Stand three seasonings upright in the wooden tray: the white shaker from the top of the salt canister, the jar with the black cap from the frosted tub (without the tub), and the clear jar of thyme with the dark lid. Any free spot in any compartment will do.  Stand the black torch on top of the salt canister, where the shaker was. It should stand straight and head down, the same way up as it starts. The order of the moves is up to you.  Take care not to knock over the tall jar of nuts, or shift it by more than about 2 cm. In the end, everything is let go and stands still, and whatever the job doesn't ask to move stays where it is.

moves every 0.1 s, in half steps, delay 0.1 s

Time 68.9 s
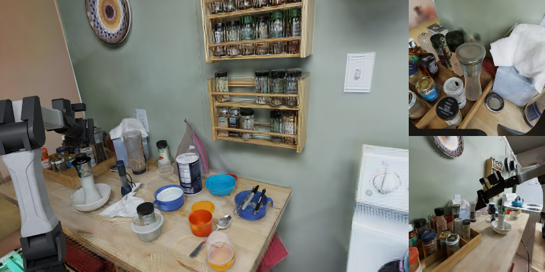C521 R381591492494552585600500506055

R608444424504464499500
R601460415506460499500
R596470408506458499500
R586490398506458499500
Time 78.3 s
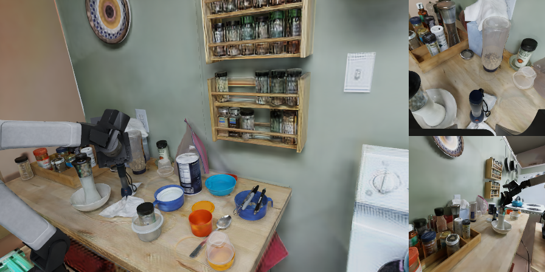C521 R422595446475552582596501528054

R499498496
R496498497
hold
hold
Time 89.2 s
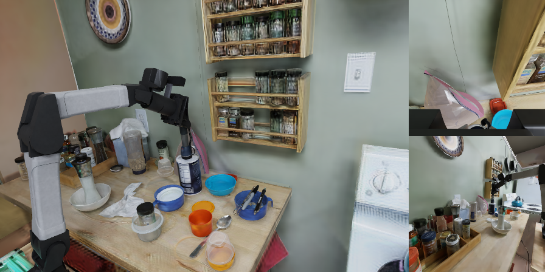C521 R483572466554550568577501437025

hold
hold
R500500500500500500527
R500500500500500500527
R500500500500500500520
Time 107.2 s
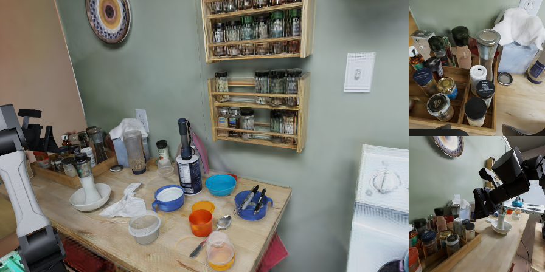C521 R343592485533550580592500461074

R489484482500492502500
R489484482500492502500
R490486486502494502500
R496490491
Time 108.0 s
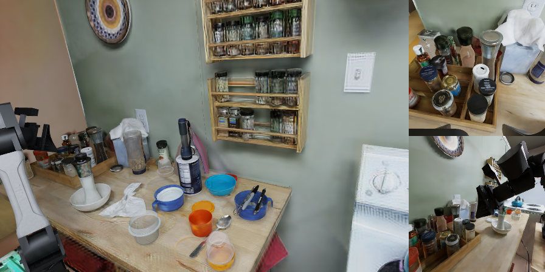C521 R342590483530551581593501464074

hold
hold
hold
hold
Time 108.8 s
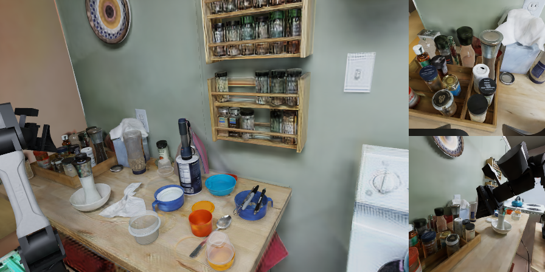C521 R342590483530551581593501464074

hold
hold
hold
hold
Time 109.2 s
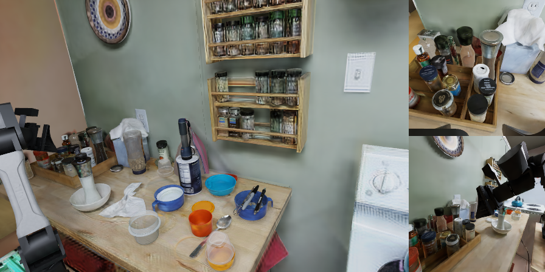C521 R342590483530551581593501464074

hold
hold
hold
hold
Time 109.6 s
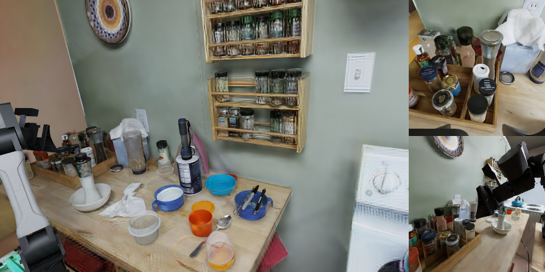C521 R342590483530551581593501464074

done
